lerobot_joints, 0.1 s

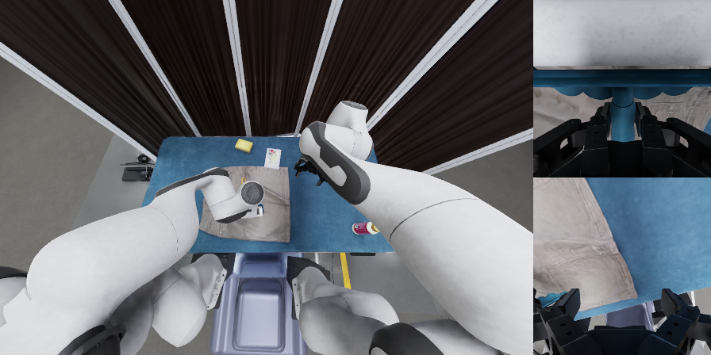R joints 12 -2 -6 -127 10 106 -26, 430 -160 249, -33 13 -93, -29 -96 -3, 85. L joints -31 -7 7 -161 37 153 67, 355 115 113, 17 22 -96, -20 96 18, 25. Camera 190 -3 874, 35 3 -94, 11 -99 1
{"right_j1.pos": 12.4, "right_j2.pos": -2.0, "right_j3.pos": -5.5, "right_j4.pos": -126.9, "right_j5.pos": 10.0, "right_j6.pos": 106.2, "right_j7.pos": -26.3, "right_grip.pos": 100, "left_j1.pos": -30.7, "left_j2.pos": -6.8, "left_j3.pos": 7.1, "left_j4.pos": -160.5, "left_j5.pos": 37.2, "left_j6.pos": 152.6, "left_j7.pos": 67.1, "left_grip.pos": 30}

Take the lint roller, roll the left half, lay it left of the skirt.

{"right_j1.pos": 10.6, "right_j2.pos": -7.3, "right_j3.pos": -7.1, "right_j4.pos": -130.0, "right_j5.pos": 4.7, "right_j6.pos": 104.6, "right_j7.pos": -31.7, "right_grip.pos": 100, "left_j1.pos": -29.8, "left_j2.pos": -6.3, "left_j3.pos": 5.5, "left_j4.pos": -160.6, "left_j5.pos": 40.9, "left_j6.pos": 150.7, "left_j7.pos": 56.4, "left_grip.pos": 0}
